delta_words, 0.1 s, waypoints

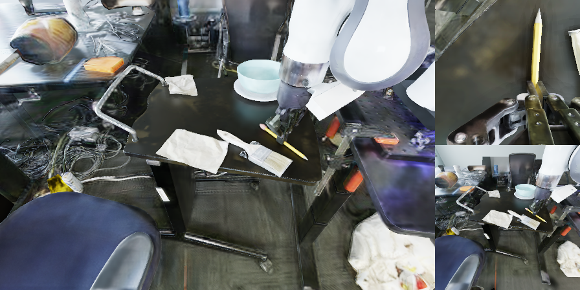R 164 371 401, 0 100 1, -81 0 -59, 6. Camera 386, -1 70 71, 100 1 0

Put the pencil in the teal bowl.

R right 3 up 45 near 1 ccw 1 tipright 1 close 6
